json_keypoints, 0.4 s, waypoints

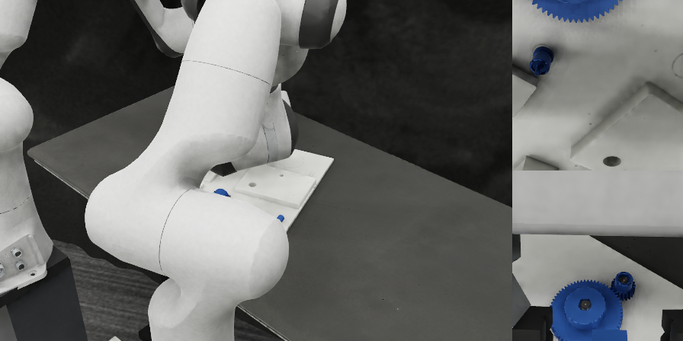R 507 131 110, 37 53 -76, 81 -58 0, 11. L 519 149 117, -38 -51 -77, 81 -59 -1, 41. Camera -382 -705 840, 62 55 -57, 66 -75 0
{"right": {"points": [462.0, 68.0, 201.2, 494.3, 140.2, 109.7, 519.6, 122.2, 109.6]}, "left": {"points": [564.6, 210.6, 209.5, 543.2, 131.2, 117.0, 494.1, 166.8, 117.7]}}

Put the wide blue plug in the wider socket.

{"right": {"points": [462.0, 67.8, 200.9, 498.7, 136.9, 109.4, 515.0, 125.3, 109.4]}, "left": {"points": [564.3, 211.8, 210.0, 527.1, 143.4, 118.2, 510.9, 155.1, 118.2]}}
